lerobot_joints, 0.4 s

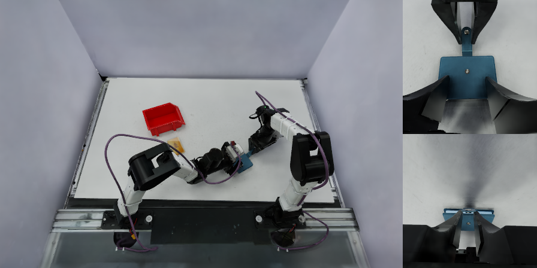R joints 8 102 68 -56 1 69, 293 -227 37, 1 0 -100, -87 -50 -1, 20. L joints -62 119 52 49 0 0, 250 -153 33, 46 -83 -31, -88 -48 0, 59. Camera -164 9 946, 51 0 -86, 0 -100 0
{"right_j1.pos": 8.4, "right_j2.pos": 101.9, "right_j3.pos": 67.7, "right_j4.pos": -55.6, "right_j5.pos": 0.6, "right_j6.pos": 68.7, "right_grip.pos": 21, "left_j1.pos": -61.8, "left_j2.pos": 119.3, "left_j3.pos": 52.1, "left_j4.pos": 49.3, "left_j5.pos": 0.0, "left_j6.pos": -0.2, "left_grip.pos": 63}

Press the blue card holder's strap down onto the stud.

{"right_j1.pos": 13.1, "right_j2.pos": 100.4, "right_j3.pos": 67.2, "right_j4.pos": -58.0, "right_j5.pos": -0.2, "right_j6.pos": 74.9, "right_grip.pos": 34, "left_j1.pos": -61.8, "left_j2.pos": 119.5, "left_j3.pos": 52.1, "left_j4.pos": 46.4, "left_j5.pos": 0.0, "left_j6.pos": -0.4, "left_grip.pos": 64}
